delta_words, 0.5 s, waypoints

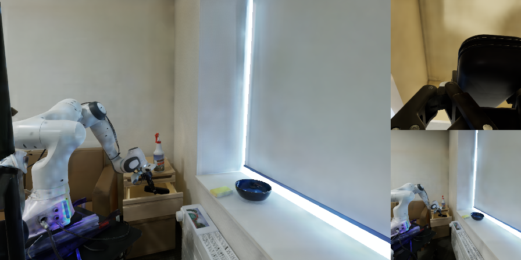R -276 603 1305, 39 92 12, -35 3 94, 55. Camera 528, 0 12 99, 100 -2 0

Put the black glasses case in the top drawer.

R right 6 down 68 away 16 tipaway 1 cw 2 close 40
